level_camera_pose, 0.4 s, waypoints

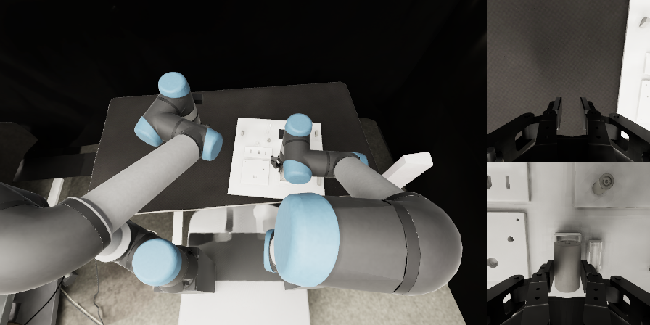R 147 876 435, 0 100 -1, 99 0 -10, 31. L -194 768 518, 0 100 9, 100 0 -5, 23. Camera 949, -2 88 47, 100 2 0
R537719359500600499599500490031 L451692379500600509600500495023

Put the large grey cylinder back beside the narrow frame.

R537716359500600500599500490000
